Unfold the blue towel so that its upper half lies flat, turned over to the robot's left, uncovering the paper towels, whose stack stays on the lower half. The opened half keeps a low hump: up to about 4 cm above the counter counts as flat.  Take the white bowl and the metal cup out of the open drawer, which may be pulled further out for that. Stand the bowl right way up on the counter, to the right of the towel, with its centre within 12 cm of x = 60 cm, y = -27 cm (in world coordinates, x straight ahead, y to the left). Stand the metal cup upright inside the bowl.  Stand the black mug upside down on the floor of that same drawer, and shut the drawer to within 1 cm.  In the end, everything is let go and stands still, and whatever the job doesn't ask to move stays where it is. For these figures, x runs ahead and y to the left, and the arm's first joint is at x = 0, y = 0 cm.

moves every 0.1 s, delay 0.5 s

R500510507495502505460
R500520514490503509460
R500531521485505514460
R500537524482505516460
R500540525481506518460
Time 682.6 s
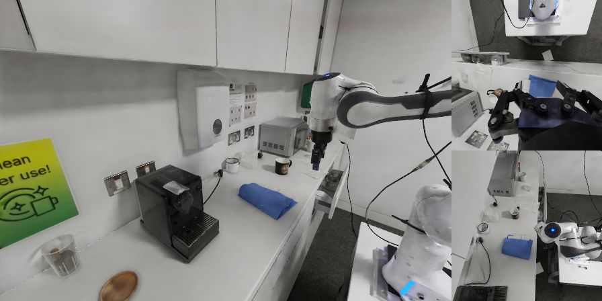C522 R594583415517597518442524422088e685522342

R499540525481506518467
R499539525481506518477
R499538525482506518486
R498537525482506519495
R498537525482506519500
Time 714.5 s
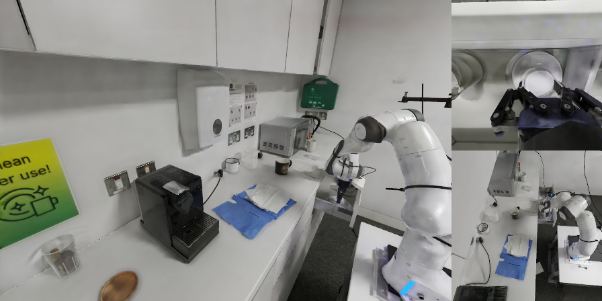C522 R687691497500600500437500423072e658543421

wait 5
R501494501
R501488501
R500476501
R500466499
R500457498
R498451498
R495449495
R493449493
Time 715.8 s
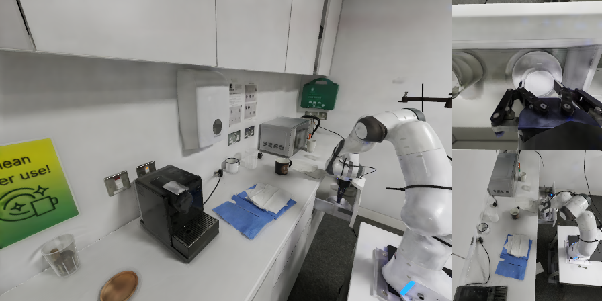C522 R687689497500600500437500423072e658542420

R490451487498502499490
R488453483498502499490
R487455478498502499490
R486456476498502499490
R485456474498503499490
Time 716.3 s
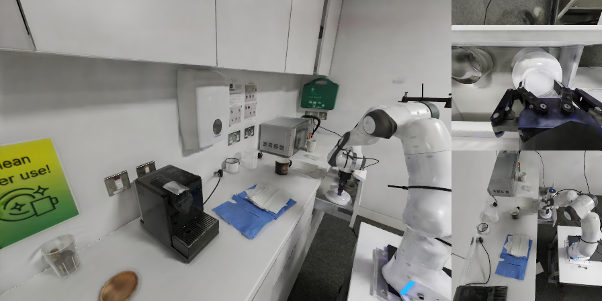C522 R686675499499600502438501422072e659535412

R485456474499503499490
R484456475499503498490
R484456475499502498490
R481458476
R478460477499503499490
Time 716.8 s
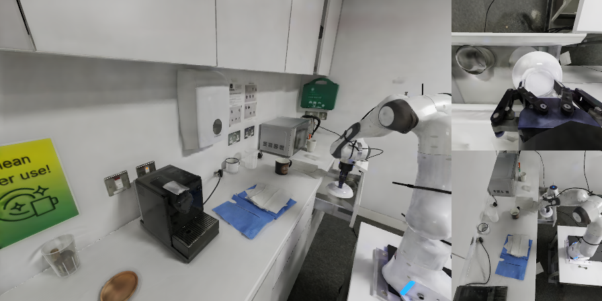C522 R681659494499600501438500421072e662526398

R473464479500503499490
R469468480500503498490
R465475482500503498490
R462480485500503498490
R461487488499503497490
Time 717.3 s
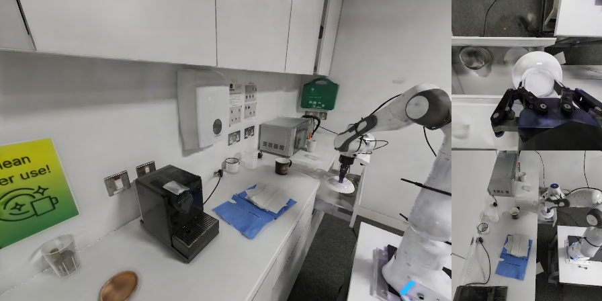C522 R673644486499600500439499421072e668520383

R461491490499503497490
R460494492499503497490
R460496494500503497490
R460496494500503497490
R459496495500503497490
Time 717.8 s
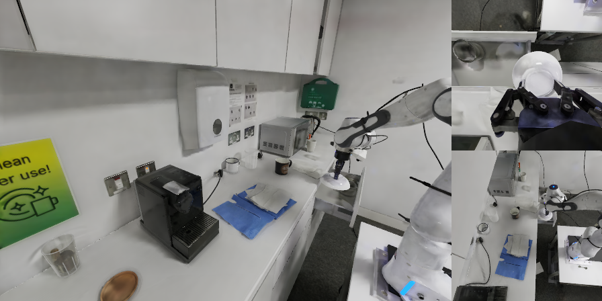C522 R659635479497600501439499421072e673518372

R458496495500504497490
R457496496500504498490
R459497497499504498490
R463497500499504498490
R470497503499504498490
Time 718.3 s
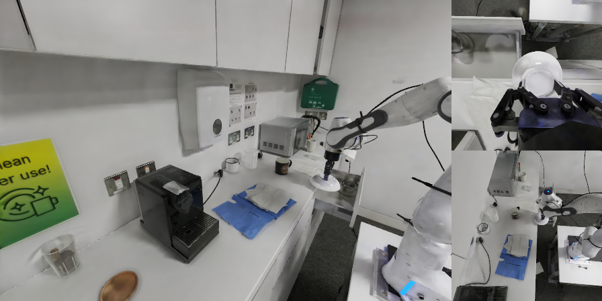C522 R642634475498600500439499421072e672518370

R478504506499504498490
R483509508499504499490
R487512510499504499490
R490513512500504499490
R492513512500504498490
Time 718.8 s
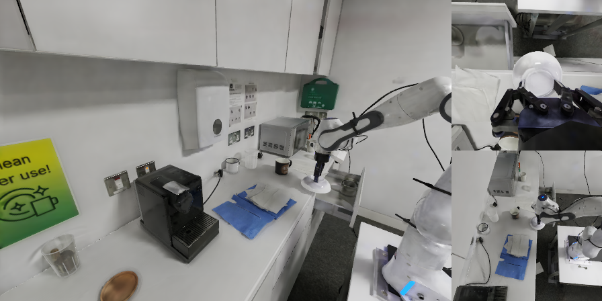C522 R627634470499600501439500420072e670518370

R493513512500504499490
R494512511500504499490
R494512511500504499490
R494512510500504499490
R494510510500504499490
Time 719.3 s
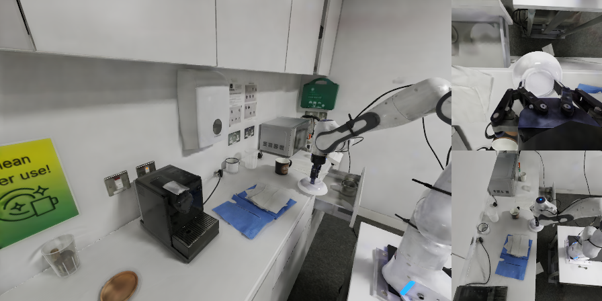C522 R623636469499600500439499420072e668518371

R495507509500503499490
R495505509501503499490
R495503509501503500490
R495503509501503500490
R495503508500503499490
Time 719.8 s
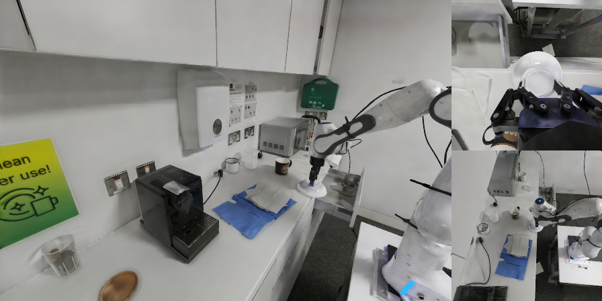C522 R622640469499600499439499421072e666518373

R496503507500503499490
R497502507
R498502506
R500502505
R501502503
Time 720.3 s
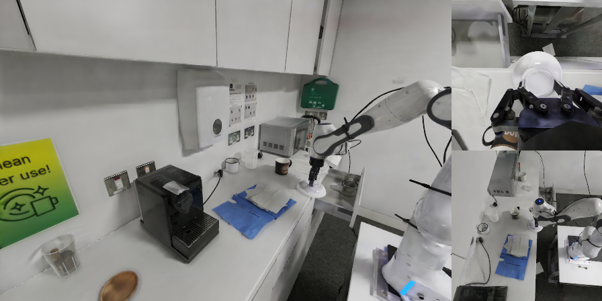C522 R622640470499600500438499421072e665518374

R501502501
R502502499
R502502498
R502502498
R502502498
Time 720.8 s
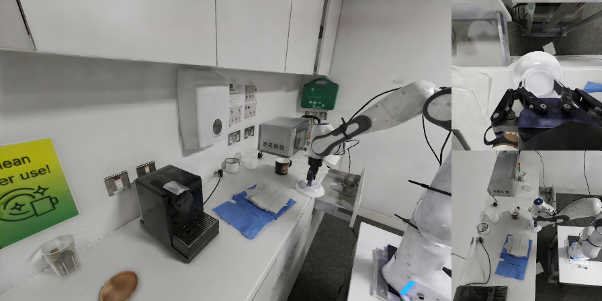C522 R621641472499600500437500423072e664519375

R502502498
R502502498
R502502498
R502502498
R502500498499500500516
R502499498499500500516
R503487496497501500516
R504473495495501501510
R505463493493504506500
R505458491492507512500
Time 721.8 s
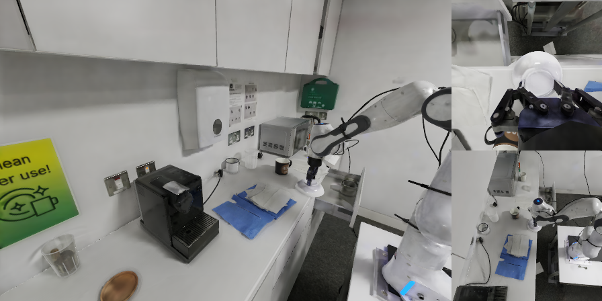C522 R620641472499600501436500423072e664519376

R507466487492509518500
R509475485492510522500
R510483483492510524500
R510488481493511525500
R509490479493511525500
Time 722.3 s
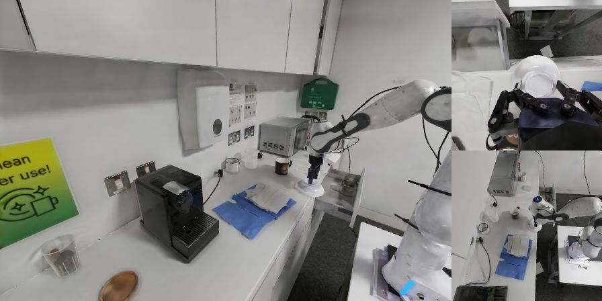C522 R622638470499600494433495426088e664519376

R509490478494511525500
R508489478494511526500
R508488479494511526500
R507488479494511526500
R507488480495512526500
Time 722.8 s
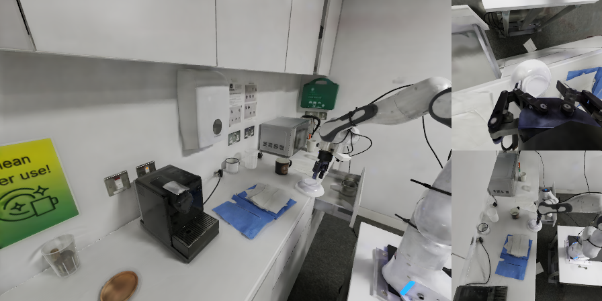C522 R626633467473595483426468440088e670518373

R507488481495512525500
R507488481495513525500
R506489483496513525500
R506491485497514526500
R506495488499515525500
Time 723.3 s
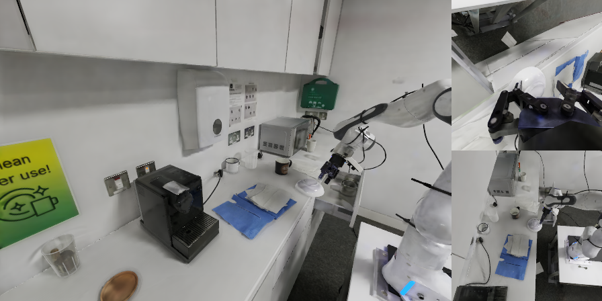C522 R630634461444580479430441459088e674518372

R506499491500516524500
R505503494502517523500
R504505496503518522500
R504507498504519522500
R504508500505519521500
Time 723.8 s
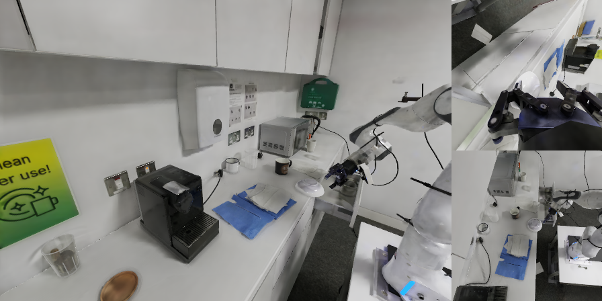C522 R633633456420558485445419478088e677518373

R505510501506520520500
R505512501506520520500
R506513501506520519500
R507514501505520519500
R507515502505521519500
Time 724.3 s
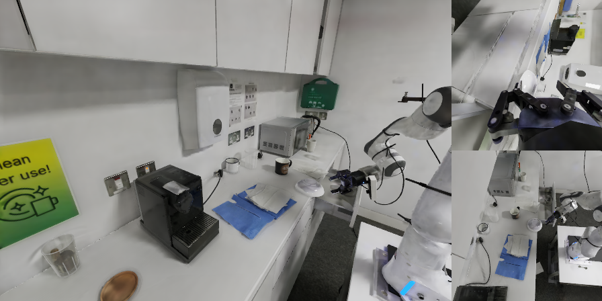C522 R635635454406533505467406490088e676520379

R506516502505521519500
R506517501505521518500
R506517500504521518500
R504514502504521518500
R502512505504521518500
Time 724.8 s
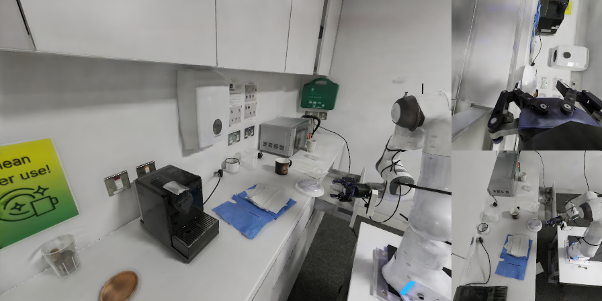C522 R636638455405507530490401492088e668525396

R496506510504516513500
R492501512503511509500
R489495514503507505500
R490490514503504504500
R492488514503503503500
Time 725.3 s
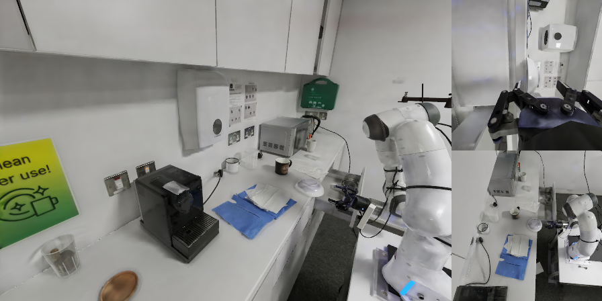C522 R638644456416484552511401489088e663540418

R493487513503503502500
R493487513502502502500
R493486512501502502500
R492486512
R492486511
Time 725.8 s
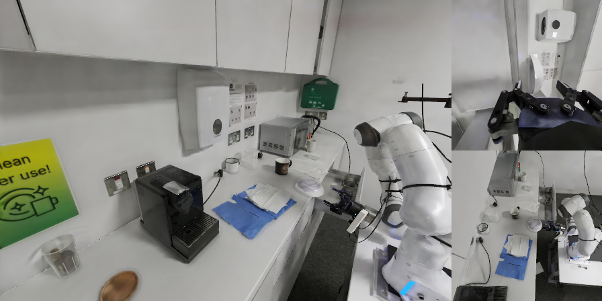C522 R635647458424477560518403486088e663549426

R493487509
R494489507
R495490506
R496490506
R496490506
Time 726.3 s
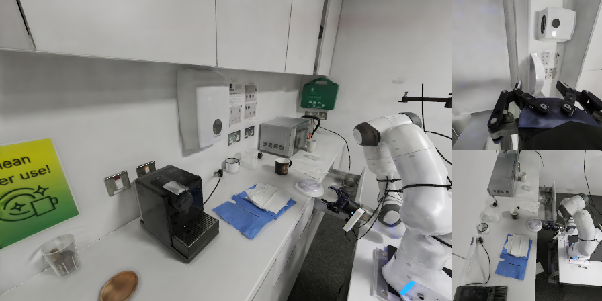C522 R633647461425475561519403484088e662549426

R496490506
R497490505
R498491503
R501493501
R502496499
R503499498
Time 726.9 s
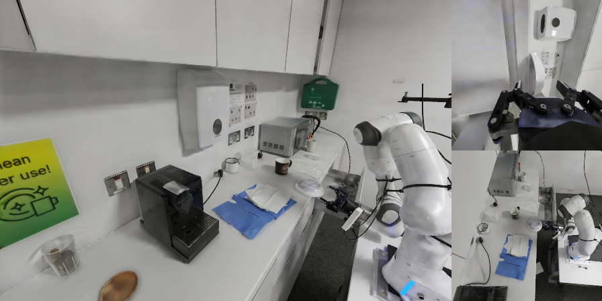C522 R632646462425475561520403484088e662548426

R502501498
R500502499
hold
hold
hold
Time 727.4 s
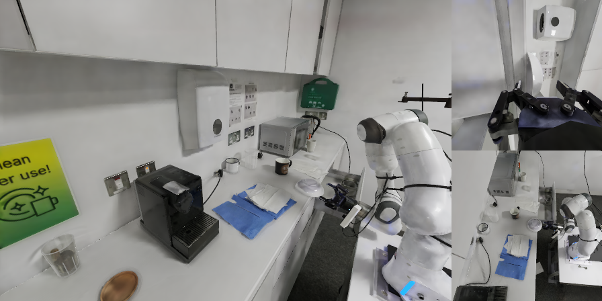C522 R631643464425474561520403484088e663545423

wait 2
R500501500501500500460
R500501500501500500460
R500501500501500500460
R500501500501500500460
R500501500501500500460
R500501500501500500460
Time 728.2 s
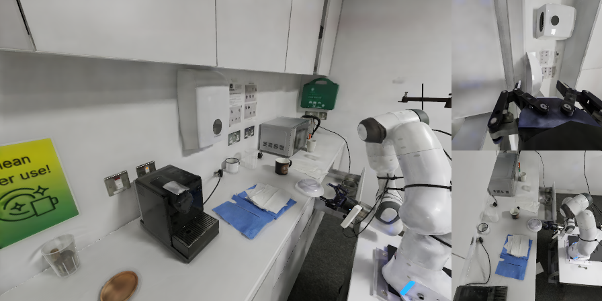C522 R631643463426474562520403484087e663544423

R500501500501499500460
R500501500501499500461
R500500500501499500471
R499501499501499499476
R499503499500499499477
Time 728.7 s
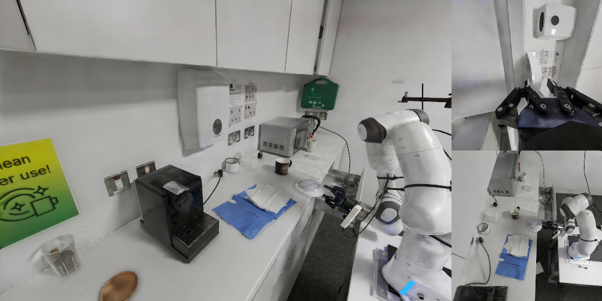C522 R631643463426475562520403484043e663545423

R499503498500499499477
R499503498
R499503498
R499503498
R499503498
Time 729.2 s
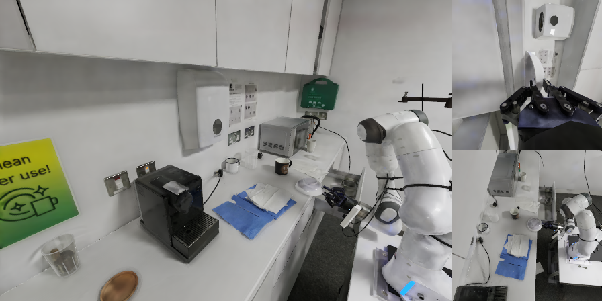C522 R631643464426473562521404483023e663545423

R500503498
R500503498
R500503498
R500503498
R500503498
R500503498
R500503498
R500503499
R500503499
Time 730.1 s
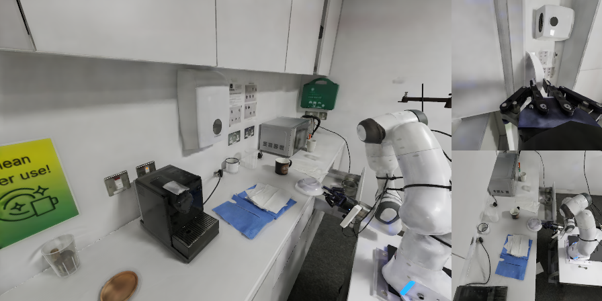C522 R631643464425473561521404483023e663545423

R500503499
R500503499
R500503499
R500502499
hold
R498490502
R497480503
R494469506
R491458508
R488450510
R487443512500501503490
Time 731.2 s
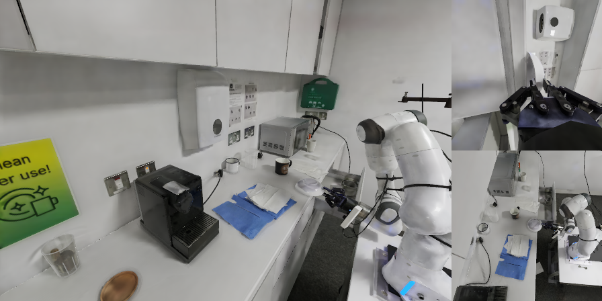C522 R631644463425474561521404483024e663545423

R485439515500502505490
R485438517500503506479
R484438517501504507481
R484438517501504507483
R485437515501503507484
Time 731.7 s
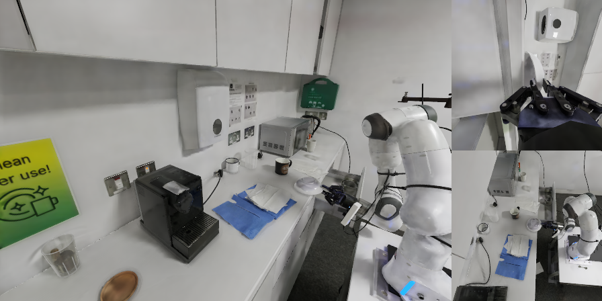C522 R629641464423477560516403484023e663540418

R487436513501503507486
R490439510501503507487
R493441508501503508488
R497451504501503508490
R499461501501503508492
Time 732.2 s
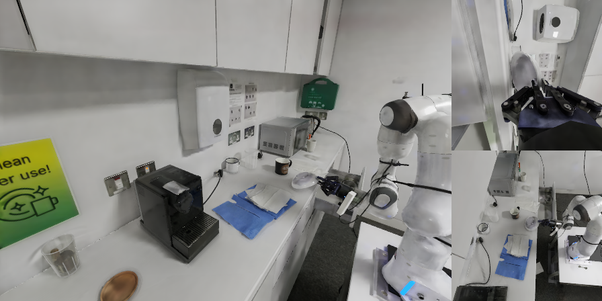C522 R623628469422480560514402485014e665527400

R500469500501503508494
R500472500501503508495
R500472501501502508495
R499472501501502508495
R499472501502501508495
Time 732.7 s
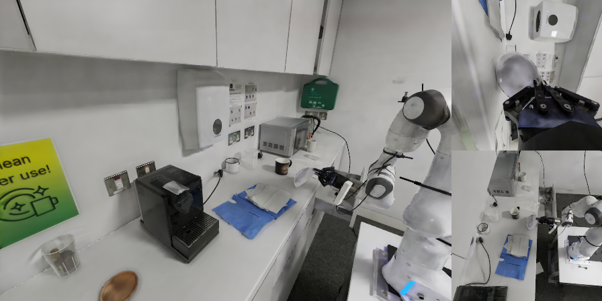C522 R619617473422480560513402485006e668521386

R499474501503501506495
R500478501503501505495
R501485500502500503495
R501492499
R501498500
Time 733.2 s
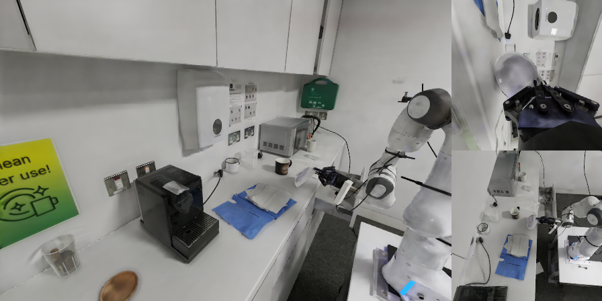C522 R620616473424479562515402486006e669520383

R501502500
R501503501
R501503501
R501503501
R501503501
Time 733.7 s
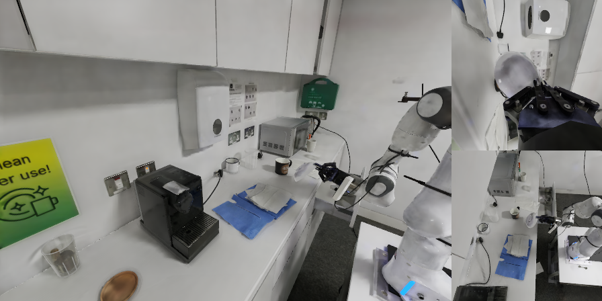C522 R619609473425474562520403484006e671519378

R501503501
R501503501
R501503501
R501502501
hold
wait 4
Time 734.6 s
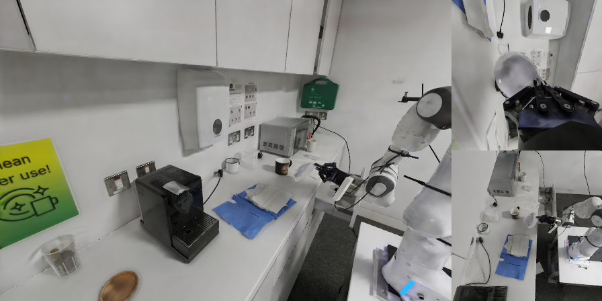C522 R619610473426474562520403484006e671519378

hold
hold
hold
hold
hold
R495498499504497493495
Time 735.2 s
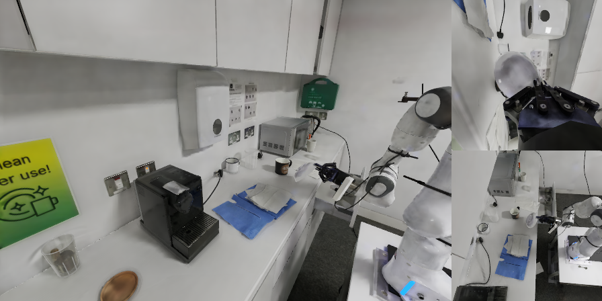C522 R620610473425474561520403484006e670519379

R490496498508494486495
R487494499510492481495
R485491500512491478495
R485487499513490477495
R484486498513490477495
R484486498513491477495
R484487497513491476495
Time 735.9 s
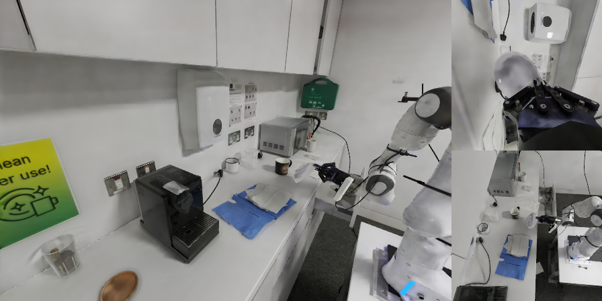C522 R618611472422476558516403482006e671519379

R484488497514491476495
R484488497514491476495
R485489497514491477495
R485490498514491477495
R485492498514491477495
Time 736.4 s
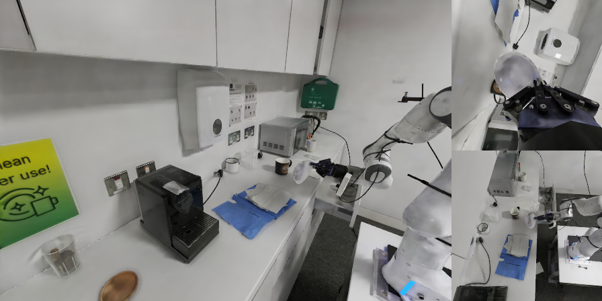C522 R612609472410494542491406467006e673518371

R485494499514491477495
R484496500514490477495
R484497501514490477495
R484499501514491477495
R483500502514491477495
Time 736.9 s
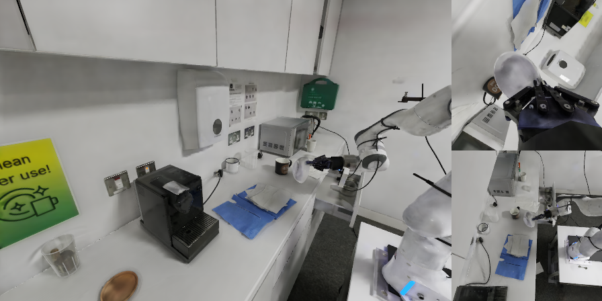C522 R607607471406516529471419450006e674518363

R483501502514491478495
R483502502514491478495
R484503503514491478495
R484505504514491478495
R484506505514491478495
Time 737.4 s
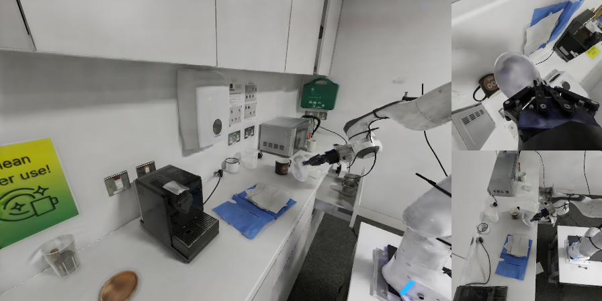C522 R602609471410539520458439433006e673518359

R484508506513492478495
R483510507513492478495
R482511508513492479495
R481511508513492479495
R481511509514492479495
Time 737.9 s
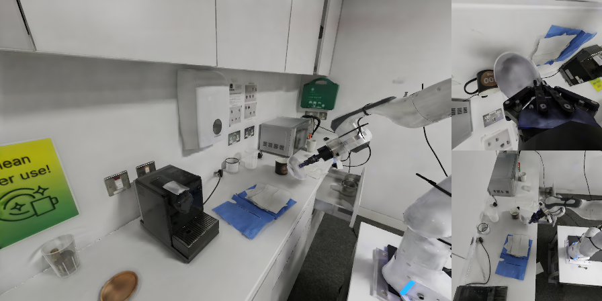C522 R598613470423561515456465417006e671517358

R481510509514492479495
R480510509514491480495
R480509509514491480495
R481509510514491480495
R481508511515492481495
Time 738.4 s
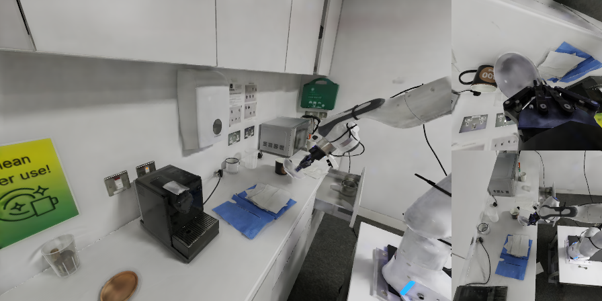C522 R595619470441579516462491408006e667517360

R481508511515492481495
R479508511515491482495
R478507510515491482495
R476508510514490483495
R475508509514490484495
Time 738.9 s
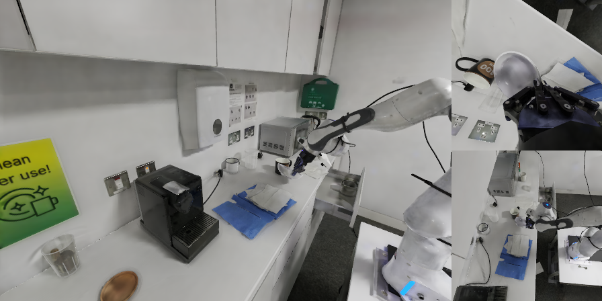C522 R591625471465591522478515404006e662518363

R476512509511492489495
R479515508507495494495
R482515507504497498495
R483512506503498500495
R483508505502499502495
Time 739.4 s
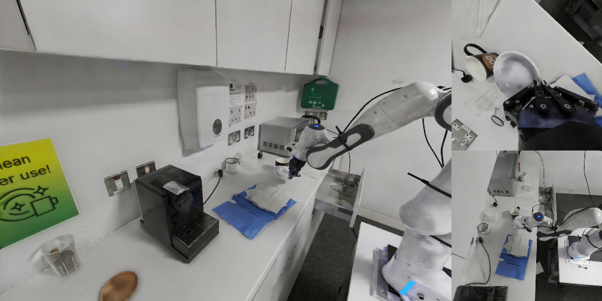C522 R589631472488594533497533406006e658518367

R482505503502500503495
R482503501502500504495
R482502500502499504495
R482501499501499505495
R483504498501499505495
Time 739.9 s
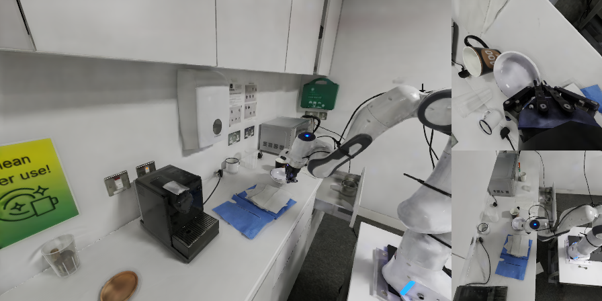C522 R588639475499591541510541409006e655520376

R483507497500499505495
R483507496500499505495
R484506495499499505495
R484506494499499504495
R484506494499499504495
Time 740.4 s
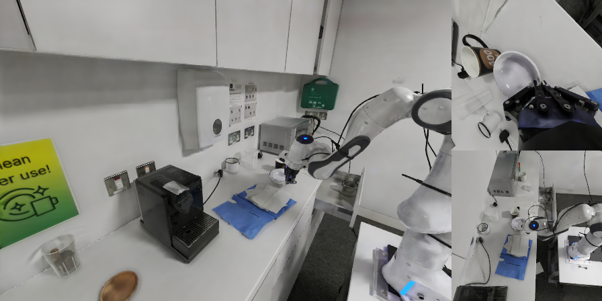C522 R587641477500591542510542410006e655520380

R485506494499499504495
R485506494499499504495
R486505493499499504495
R488505494499499503495
R492504494
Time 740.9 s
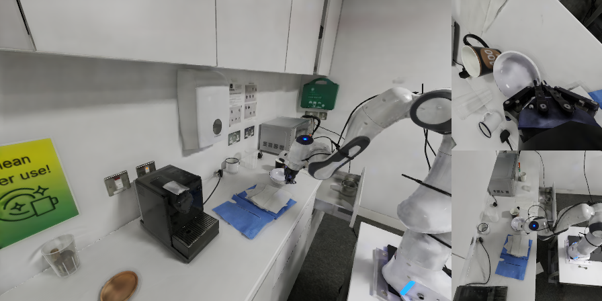C522 R587642477500590543510543410006e655521381

R495504495
R498503496
R499503497
R500503497
R500503497
